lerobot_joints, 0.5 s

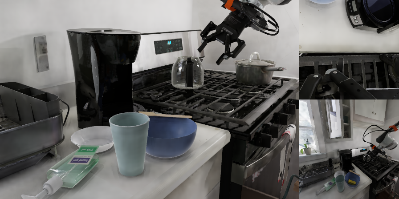R joints 27 -25 3 -165 82 169 42, 397 185 220, 44 46 -77, 89 -9 45, 77. Camera 28 989 334, 58 -76 -29, -80 -61 -2
{"j1.pos": 26.7, "j2.pos": -25.1, "j3.pos": 3.2, "j4.pos": -165.1, "j5.pos": 81.7, "j6.pos": 168.9, "j7.pos": 41.7, "grip.pos": 87}

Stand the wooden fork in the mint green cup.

{"j1.pos": 15.7, "j2.pos": -16.7, "j3.pos": 24.4, "j4.pos": -156.3, "j5.pos": 151.0, "j6.pos": 171.8, "j7.pos": 6.7, "grip.pos": 72}
